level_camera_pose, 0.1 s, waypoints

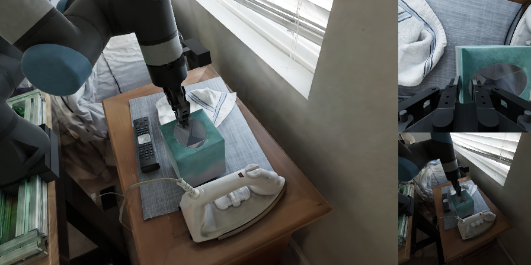R -88 415 416, 7 99 -13, 40 -15 -90, 16. Camera 554, -9 74 67, 99 12 0
R478604354507599487540485410016

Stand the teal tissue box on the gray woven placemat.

R477606354506599487540485409016
